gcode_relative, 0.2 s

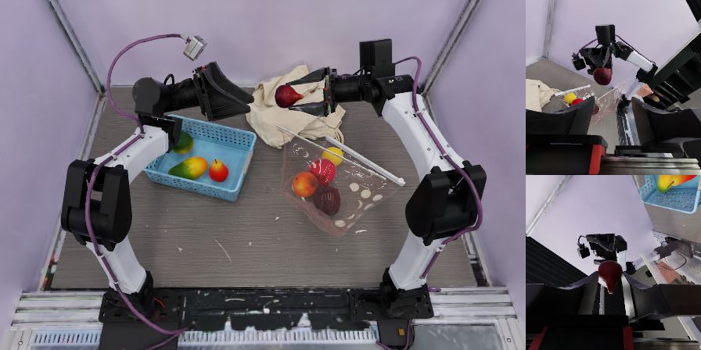R 378 -60 358, 16 95 -27, -63 -11 -77, 48. L 351 45 369, 4 -98 20, -83 8 56, 77. Camera -181 16 943, 52 -1 -86, -1 -100 0

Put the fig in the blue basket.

T1 G91 G1 X-1.1 Y8.3 Z1.8 A1.2 B-0.8 C1.0 S26.6
T2 G91 G1 X0.5 Y0.5 Z0.4 A0.3 B-0.2 C0.1 S77.4
